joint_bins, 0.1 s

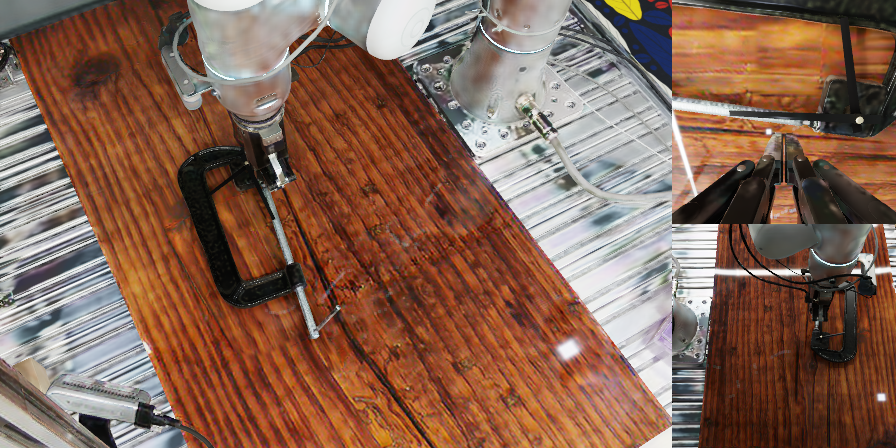R joints 7 -17 9 134 -4 58 20, 443 21 55, -4 0 -100, -1 -100 0, 0. Camera 634 547 989, -23 -40 -89, -88 47 2

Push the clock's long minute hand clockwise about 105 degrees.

128 127 128 129 128 130 128 1
